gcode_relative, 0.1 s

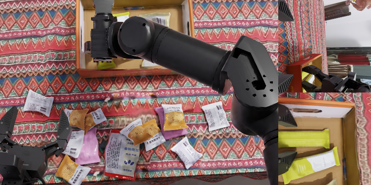R 540 85 28, 24 10 -96, -3 -99 -11, 59. L 374 240 118, 96 -13 -26, -14 -99 -2, 108. Camera 154 14 1016, 26 -1 -97, -5 -100 0

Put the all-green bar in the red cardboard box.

T1 G91 G1 X0.2 Y0.6 Z2.6 A0.0 B0.0 C0.0 S59.7
T2 G91 G1 X0.0 Y0.0 Z0.0 A0.0 B0.0 C0.0 S105.5
